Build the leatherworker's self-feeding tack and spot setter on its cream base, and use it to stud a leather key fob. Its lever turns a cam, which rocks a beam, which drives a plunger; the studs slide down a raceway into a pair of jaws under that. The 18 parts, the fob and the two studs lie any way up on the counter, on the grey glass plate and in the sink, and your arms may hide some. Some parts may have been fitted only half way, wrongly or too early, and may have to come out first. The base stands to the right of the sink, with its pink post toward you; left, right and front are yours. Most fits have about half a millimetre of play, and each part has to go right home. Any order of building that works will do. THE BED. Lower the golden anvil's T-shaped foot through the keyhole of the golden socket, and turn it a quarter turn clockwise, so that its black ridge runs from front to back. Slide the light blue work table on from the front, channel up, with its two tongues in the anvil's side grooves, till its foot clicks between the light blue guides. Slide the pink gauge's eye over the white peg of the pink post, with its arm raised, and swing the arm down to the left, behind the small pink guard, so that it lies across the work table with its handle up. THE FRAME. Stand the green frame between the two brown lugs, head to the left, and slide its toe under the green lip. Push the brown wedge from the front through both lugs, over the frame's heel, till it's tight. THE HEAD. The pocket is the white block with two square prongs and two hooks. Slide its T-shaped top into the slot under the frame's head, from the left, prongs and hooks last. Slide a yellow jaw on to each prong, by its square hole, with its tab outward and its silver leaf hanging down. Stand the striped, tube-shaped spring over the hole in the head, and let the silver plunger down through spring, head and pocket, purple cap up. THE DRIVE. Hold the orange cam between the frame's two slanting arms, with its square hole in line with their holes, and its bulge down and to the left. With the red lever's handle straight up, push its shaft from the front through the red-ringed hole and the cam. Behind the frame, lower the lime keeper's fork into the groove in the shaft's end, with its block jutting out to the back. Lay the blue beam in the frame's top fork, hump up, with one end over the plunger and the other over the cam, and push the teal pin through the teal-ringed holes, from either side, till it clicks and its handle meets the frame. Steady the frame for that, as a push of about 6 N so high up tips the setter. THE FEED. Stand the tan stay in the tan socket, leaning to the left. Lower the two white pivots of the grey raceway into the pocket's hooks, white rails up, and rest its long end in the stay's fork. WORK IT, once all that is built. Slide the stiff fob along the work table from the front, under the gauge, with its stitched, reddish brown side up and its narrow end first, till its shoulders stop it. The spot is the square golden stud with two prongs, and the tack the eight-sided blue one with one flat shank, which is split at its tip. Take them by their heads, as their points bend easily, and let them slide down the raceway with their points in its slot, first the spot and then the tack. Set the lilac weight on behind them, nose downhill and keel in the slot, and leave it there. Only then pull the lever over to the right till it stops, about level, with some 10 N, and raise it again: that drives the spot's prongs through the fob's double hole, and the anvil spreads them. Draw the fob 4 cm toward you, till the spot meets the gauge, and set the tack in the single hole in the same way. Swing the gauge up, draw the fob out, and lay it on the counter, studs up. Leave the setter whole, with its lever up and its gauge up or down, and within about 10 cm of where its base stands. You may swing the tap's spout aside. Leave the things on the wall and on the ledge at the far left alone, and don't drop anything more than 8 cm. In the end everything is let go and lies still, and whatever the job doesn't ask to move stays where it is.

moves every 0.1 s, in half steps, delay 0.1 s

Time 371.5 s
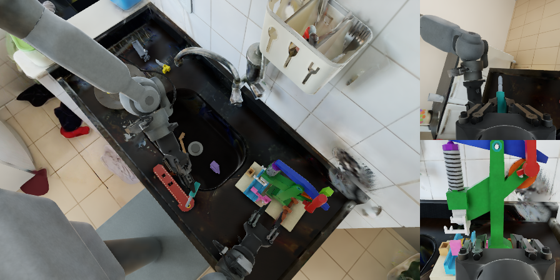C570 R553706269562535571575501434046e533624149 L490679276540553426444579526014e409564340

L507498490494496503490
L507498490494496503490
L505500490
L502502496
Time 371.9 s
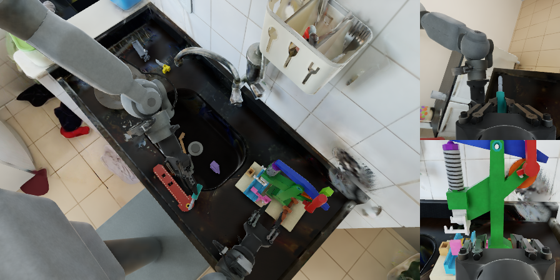C570 R553706269562535571575501434046e533624149 L492679274542551425443579522014e411565340

hold
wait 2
L519512482486490505490
L538524467474480510490
L541540465470478512490
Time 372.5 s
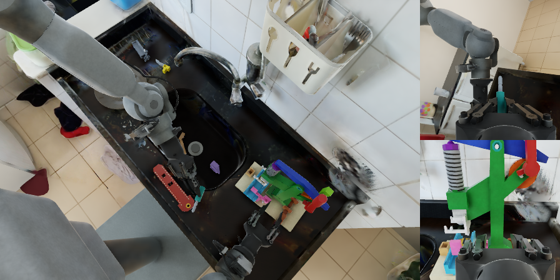C570 R553706269562535571575501434046e533624149 L495680272545547424440579513014e413568341

L544542468471478510490e531588528
L543540473471478510490e522592529
L545530475468478510490
L545518480470480512490
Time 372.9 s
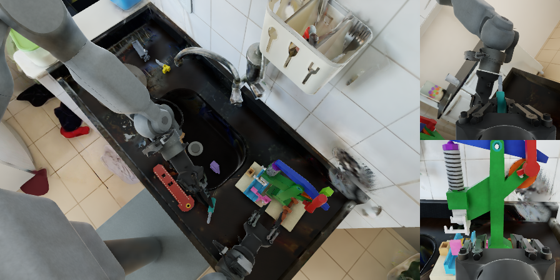C570 R553706269562535571575501434046e533624149 L504687266554534423434574486014e420584345

L542510480470480512490
L543490485470480512490e491560517
L540480487468482513490e479558522
L544464495467480511490
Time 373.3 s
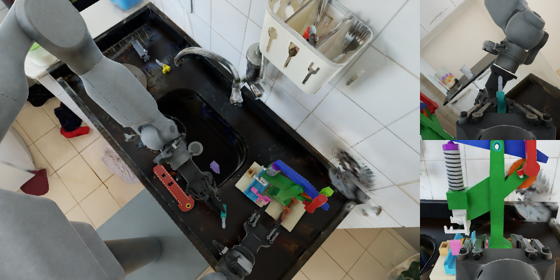C570 R553706269562535571575501434046e533624149 L513687262563523426432562461014e422595347

L541460494468480510490
L537460496470482512490e477538513
L534460493468484513490e468548519
L535460500466482513490
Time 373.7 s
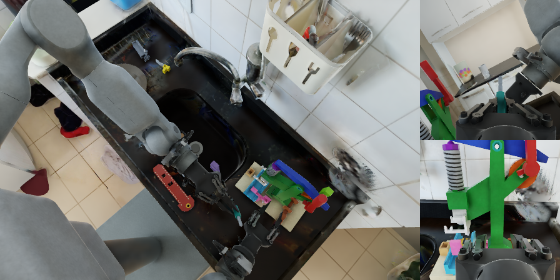C570 R553706269562535571575501434046e533624149 L522680262572513431434544439014e419602349

L534460498467482511490
L526464498468482513490e474544510
L519466494468484513490e466552513
L510468490466484513490
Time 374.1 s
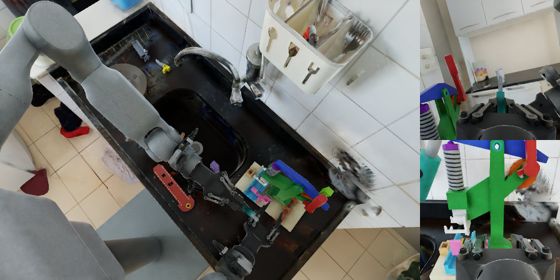C570 R553706269562535571575501434046e533624149 L528672263580505440441522423014e415610351

L505468485467484514490
L499474484467484514490e474544505
L496474481467486514490e472554505
L495480486465486516490
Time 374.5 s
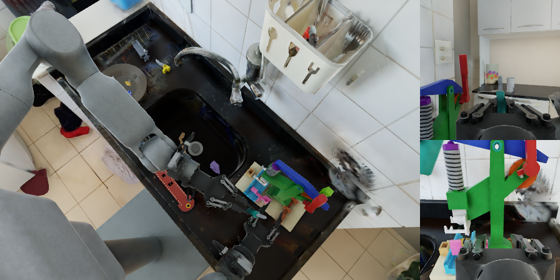C570 R553706269562535571575501434046e533624149 L530667261586500450450497414014e411617352

L494478484467486514490
L497484491467486514490
L502484493467486514490e480548496
L510486505467486514490e479552495
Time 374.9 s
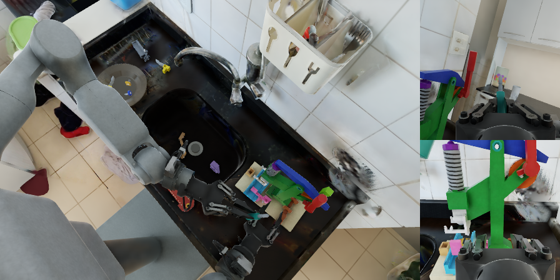C570 R553706269562535571575501434046e533624149 L530664260591500460461472412014e408625352

L512488510465486516490
L516492515468486516490
L517494512468488516490
L524496502467488514490e501548486
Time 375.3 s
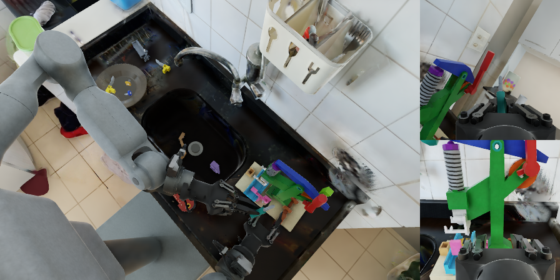C570 R553706269562535571575501434046e533624149 L533663263595503470475447419014e406633351

L530496494467488514490e508556479
L536502486467488517490
L542502480468488516490
L536504480468488516490
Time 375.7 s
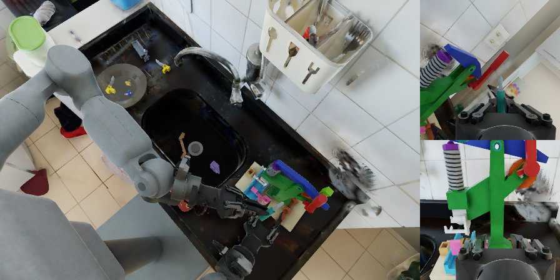C570 R553706269562535571575501434046e533624149 L540663262597508477490427432014e409642347

L529508487467488517490e517554468
L520508498467490517490e500556470
L513510502465490516490
L515510513467488517490
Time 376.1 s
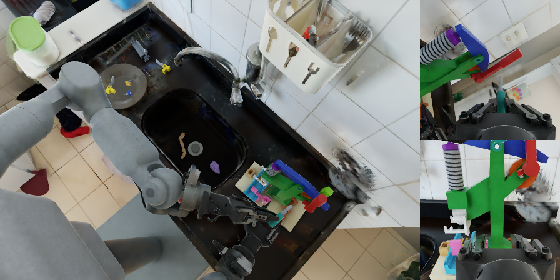C570 R553706269562535571575501434046e533624149 L545665260597516482505413451014e412650341

L516512515467490517490
L521506519475492512490
L518506516486496508490e496526484
L515502513490498507490e496522487
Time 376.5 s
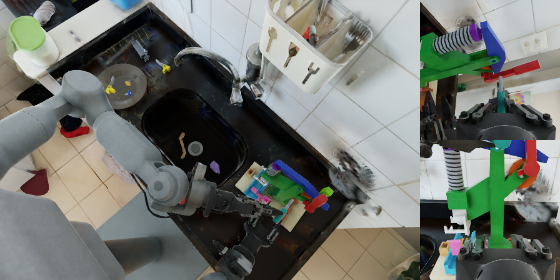C570 R553706269562535571575501434046e533624149 L548667262596523484517406469014e412656339

L512504513490496504490
L512500510491496503490
L511504509491498505490
L512502510493498504490
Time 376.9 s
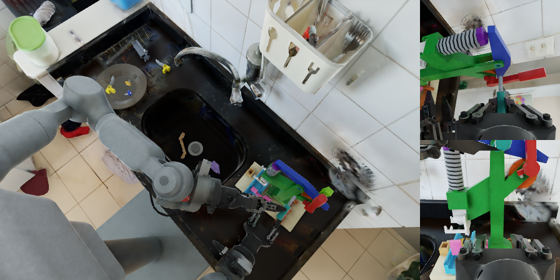C570 R553706269562535571575501434046e533624149 L550668265595525484521405476014e411659337

L508502509
hold
hold
hold
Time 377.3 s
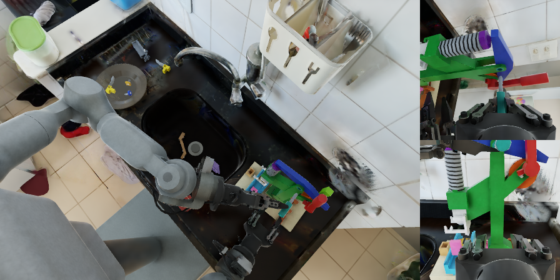C570 R553706269562535571575501434046e533624149 L552669266595526484522405479014e412659336

hold
R513492517 L504500504499500501490
R528486534 L507500510
R524482532 L505498509
R522490529 L505498509
R520500528 L504498510
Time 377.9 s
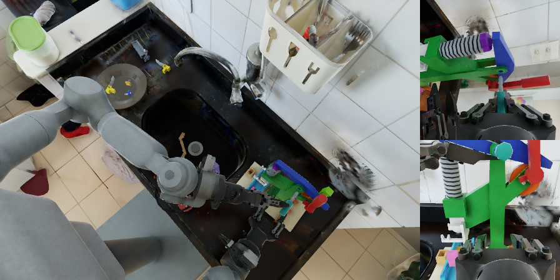C570 R557704273562535570575501434046e534624151 L552669267595527484523405479014e412659336

R523498528 L505498512
R517498525 L504498510
R513502520 L505496509
R509502516 L507496510
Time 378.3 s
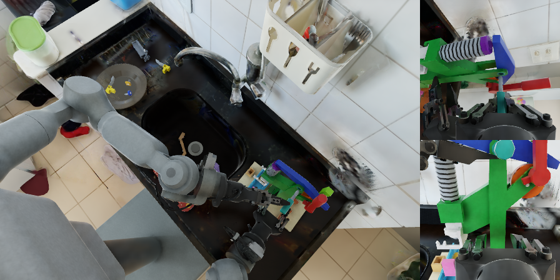C570 R561705277562535570575501434046e535625154 L553669268595527484523405479014e411659337

R507504513 L505498509
R504502507 L507498510
R501498504 L507498510
L509496513
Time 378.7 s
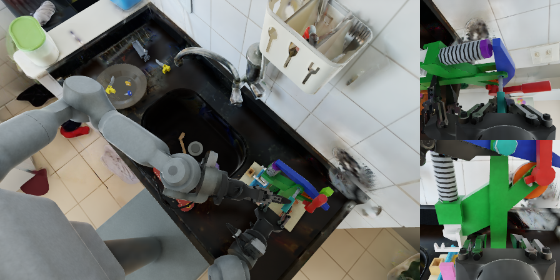C570 R562706279562535570575500434046e536625156 L554669269595527484523405479014e412658337

L509498513
L507500510
L505500509
L504498507
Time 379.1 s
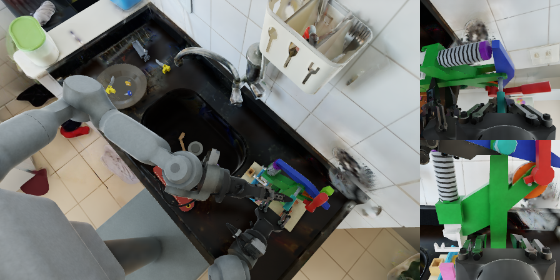C570 R562705279562535570575500434046e536625156 L555669270595526483523405479014e412658337

L504498507
L504498507
L503498506
hold
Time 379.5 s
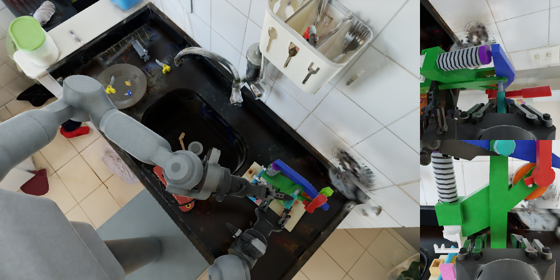C570 R562705279562535570575501434046e536625156 L555669271595527484523405479014e412658337

hold
hold
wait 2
R500500500501500499460
R500500500501500499460
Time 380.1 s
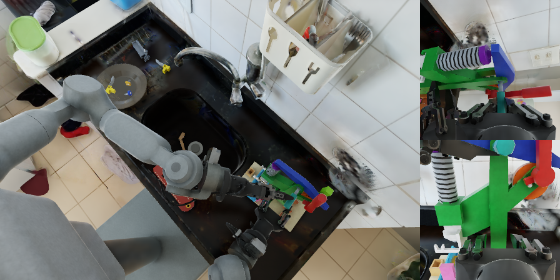C570 R562705279562534571575501434041e536625156 L555669271595527484523405479014e412658337

R501504499500500500464
R500504500500500500473
R500504500500500500473
R499504499500500500473
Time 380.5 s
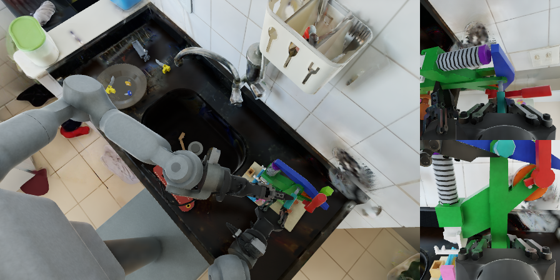C570 R562705280562534571575501434028e536625156 L555669271595527484523405479014e412658337

R499504499
R499504499
R500504500
R500504500
R499504499
R499504499
R499504499
R499504499
R499504499
R499504499
R499504499
R500504500
R499504499
R497508497 L505500506499504501490
R496510496 L509500513
R495514494 L515500522500504500490
R493518493 L516500523500504500490
R493518493 L515500522
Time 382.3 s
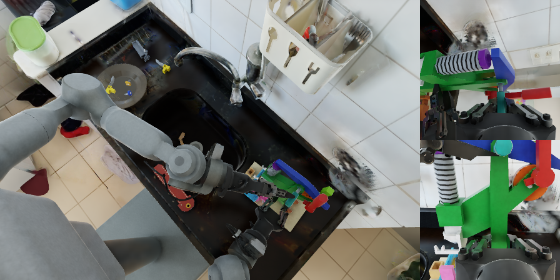C570 R563705280562532571575501434028e536626156 L557669273594527480523405479014e412657338

R493516493 L512500519
R493516493 L511500515
R493516493 L511500515
R493516493 L509500516
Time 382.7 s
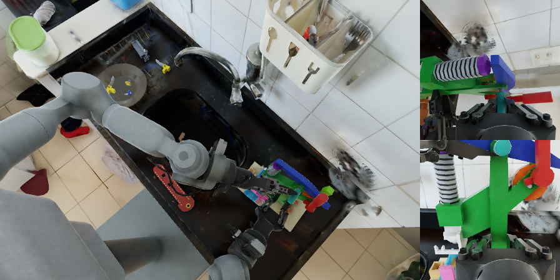C570 R563705280562532571575501434028e536626156 L558669274594527479523405478014e412656338

R493516493 L511500517
R493516493 L511500517
R492516491 L509500516
R492516491 L507500513
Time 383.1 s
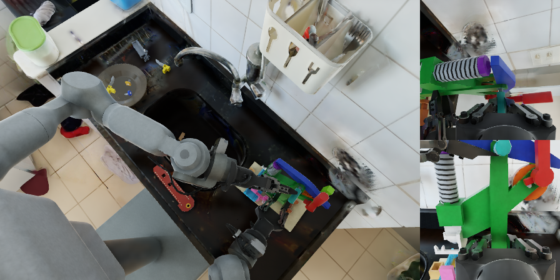C570 R563705280562532571575501434028e536626156 L559669275594527479523405478014e412656338

R492518491 L504500510
R492518491 L503500509
R492516491 L501500504
R492516491e495508491 L503500506
R492516491e495508491 L501500507
R493516493 L503500509
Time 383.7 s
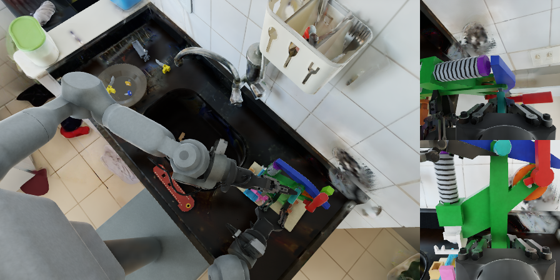C570 R563705280562532571575501434028e536626156 L558669274594527479523405478014e412656338

R493516493 L504500507
R493516493 L504500507
R493516493 L503500509
R493516493 L503500509
R493516493 L503500506
R493516493 L503500506
R493516493 L503500506
R493516493 L503500506
R492516491 L503500506
R493516493 L503500506
R493516493 L500500503499502501490
R493516493 L496500498499508501490
R493516493 L499500501499506501490
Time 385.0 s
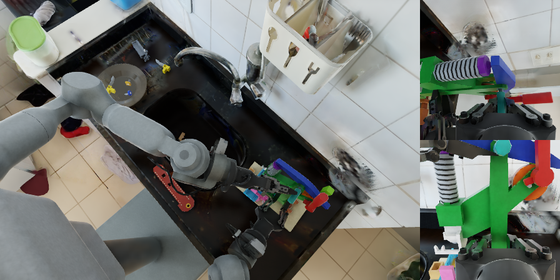C570 R563705280562532571575501434028e535627156 L558669275594527478523405479014e412656338

R493516493 L504502504
R493516493 L503502503
R493516493 L499502501
R493516493 L497500500
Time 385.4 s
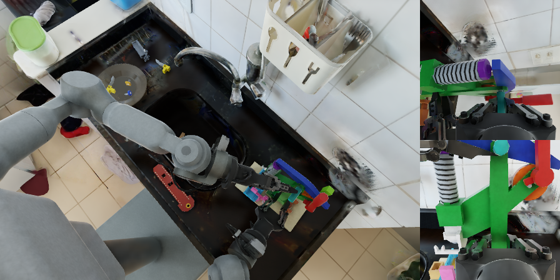C570 R563705280562532571575501434028e535627156 L559669275593527477523405479014e412656339

R493516493 L497498500
R493516493 L499498499
R493516493
R493516493 L500498497
R493516493
R493516493 L500500497
R493516493 L500502497
R493516493
R493516493 L497502497
R493516493 L500502500
R493516493 L503502503
R493516493 L505500506
R493516493 L508500509
R493516493 L505500509
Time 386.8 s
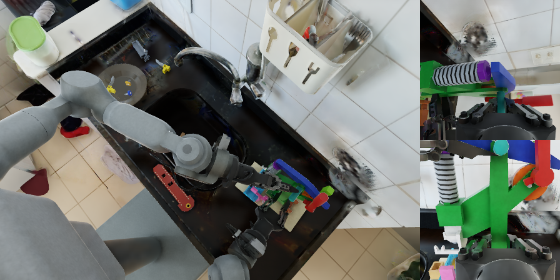C570 R563705280562532571575501434028e535627156 L559669276593528476523405479014e412655339

R492516491 L504500507
R492516491 L501500504
R492516491 L500500500
R492516491 L499500499
R492516491 L496500496
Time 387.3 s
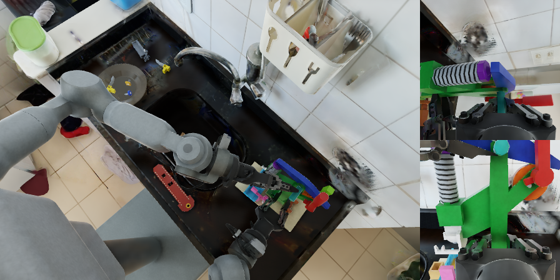C570 R563705280562532571575501434028e535627156 L559669276593528476523405479014e412655339

R492516491 L497500497
R493516493
R493516493
R493516493
R493516493
R493516493
R493516493
R493516493
R493516493
R493516493
R493516493
R493516493
R493516493
R495512494497500503518 L499500499500500500517
R496508496497500503518 L499500499500500500517
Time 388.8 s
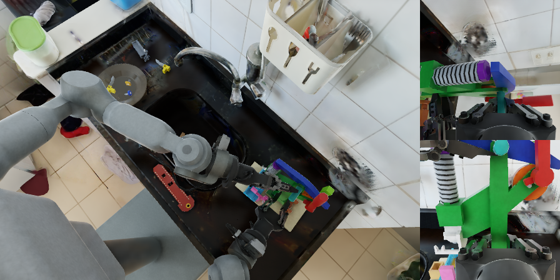C570 R562705280562532571575501434028e535627156 L559669276593528477523405479015e412655339

R499502499497500503516 L499502499500500500514
R503490503500500500505 L500506503
R506488503 L500506503
R503494500 L499506501
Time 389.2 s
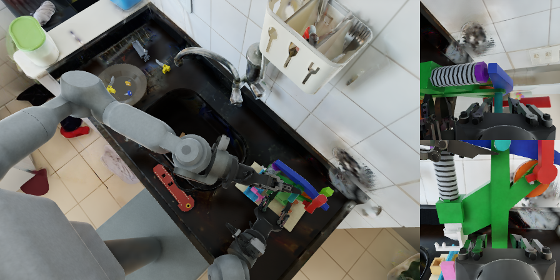C570 R562706279562535571575501434044e535626155 L559668275593527477522405479029e412655339

R503494500 L499504501
R503494500
R503496500
hold
hold
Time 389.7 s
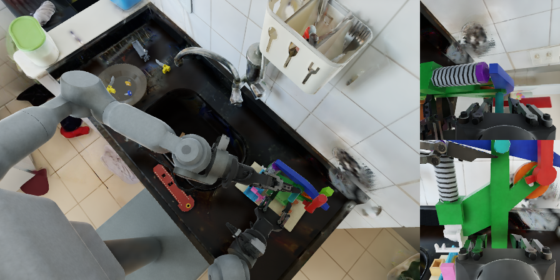C570 R562705280562534571575501434044e535626155 L559668276593527477522405479029e411655339

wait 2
R492494488 L489496502
R484490480 L476492506
R467486462 L457486510
R455482449 L447478511
R463488458 L460480507
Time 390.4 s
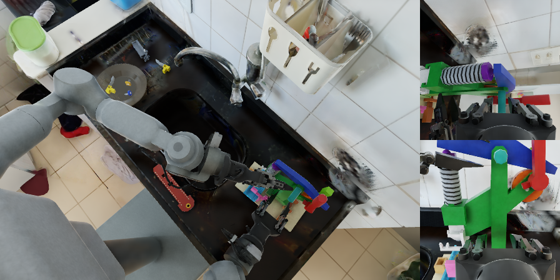C570 R558702275562533571575501434044e534625151 L553668278593528477523405479029e406654341

R482498478 L456496508503500503500
R496502493 L443512515507498507500
R497504497 L433518519510498510500e442498511
R499504499 L457508504505500506500e465504503
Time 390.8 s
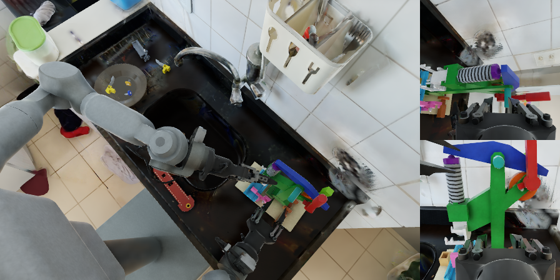C570 R555701271562534571575501434044e532623148 L543669282592533480527407476029e397653344

R499504499 L463506516503500506500
L455512534507498507500
L446518545510496510500
L467506520505500506500
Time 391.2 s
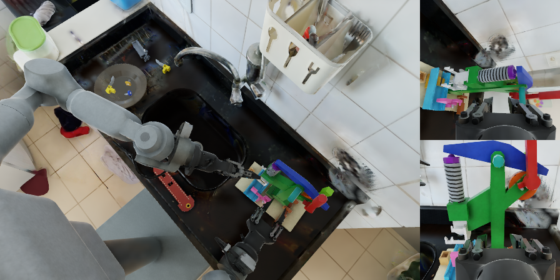C570 R555701271562534571575501434044e532623148 L533673287590539482534410473029e389651346

L471506524507500507500
L464514541510498510500
L455518555510496510500e452488504
L473508530505498506500e469500499
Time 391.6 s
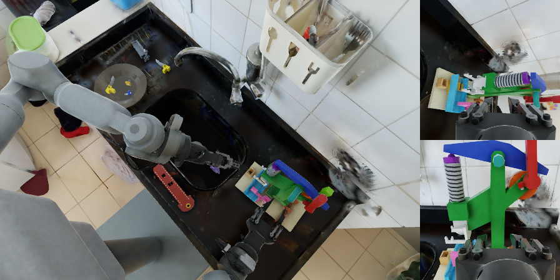C570 R555701271562534571575501434044e532623147 L525677294587547486541414468029e381647348

L473510530505498506500
L464514541508498509500
L458520558511496512500
L476506533505500506500
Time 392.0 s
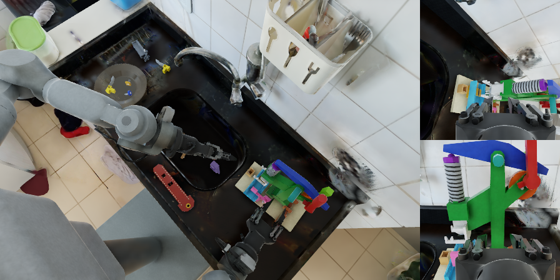C570 R555701271562534571575501434044e532623147 L518681303584553490547419465029e374645348

L476506533505500506500
L467514544508498509500
L460518557511496512500e462488497
L476508533507498507500e477498496
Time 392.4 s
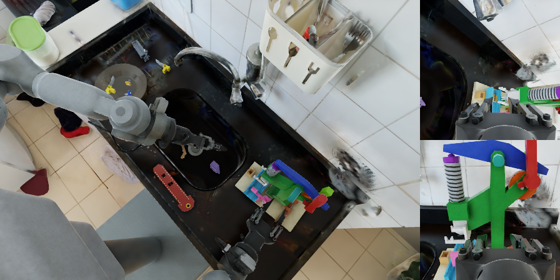C570 R555701271562534571575501434044e532623147 L512685311580559494553424462029e368641349

L476508533505498506500
L466516543508498509500
L457520556511496512500
L476510536508498506500
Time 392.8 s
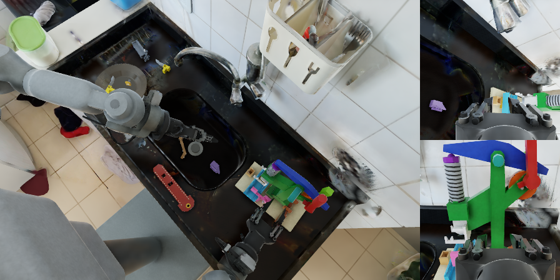C570 R555701271562534571575501434044e532623147 L505688319576565499559430459029e362639348

L476510536505498506500
L466518543507498510500
L457522559511496512500
L476512536507498507500e482498495
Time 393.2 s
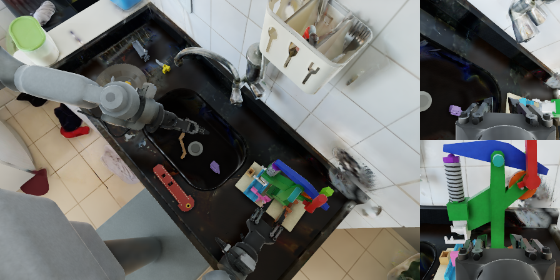C570 R555701271562534571575501434044e532623147 L498692328572569503564436457029e358636348

L475512537507498507500e483500494
L469516546508498509500
L458522561511496512500
L475512537507496507500
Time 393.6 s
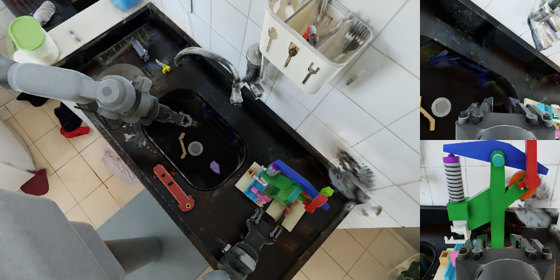C570 R555701271562534571575501434044e532623147 L491696336567574508569443455029e353634347

L475514537507496507500
L466518545508498509500
L457522559509496513500
L476512539507498507500
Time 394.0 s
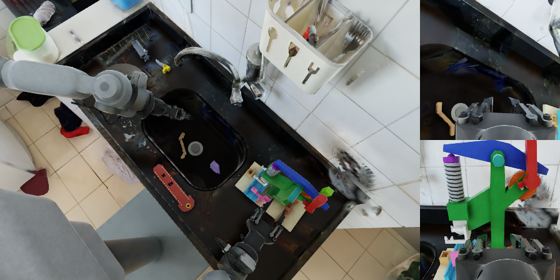C570 R555701271562534571575501434044e532623147 L484700345561578514573450453029e350632346

L476510539507498507500
L464518547508498509500
L458522561511496512500
L475514537507498507500e492504494
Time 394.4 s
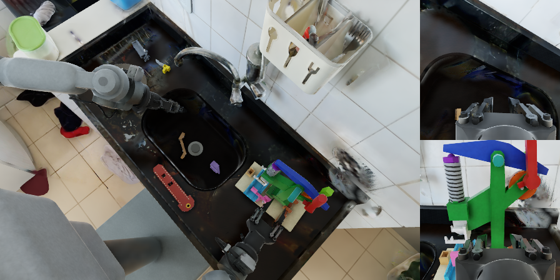C570 R555701271562534571575501434044e532623147 L477703353556581519577458452029e348630345

L473514536505498509500e492506494
L464518547507496510500
L458522561510494510500
L475514537507498507500
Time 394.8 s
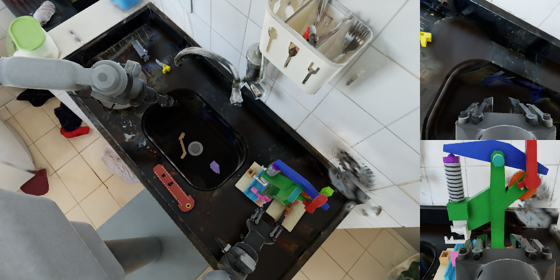C570 R555701271562534571575501434044e532623147 L471707362550583524581466452029e346630344

L472516534505498509500
L464520547508498512500
L455524561511496512500
L473514539507498507500
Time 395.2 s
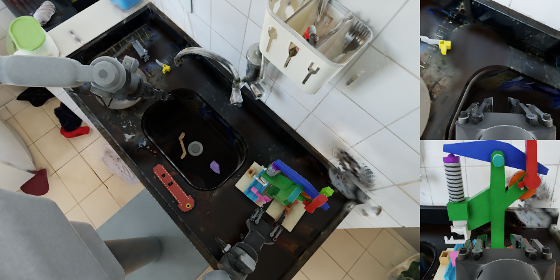C570 R555701271562534571575501434044e532623147 L464711371543585530584474452029e344629344

L473514536505498509500
L467520547507496510500
L460524559510496510500
L475514537507498507500
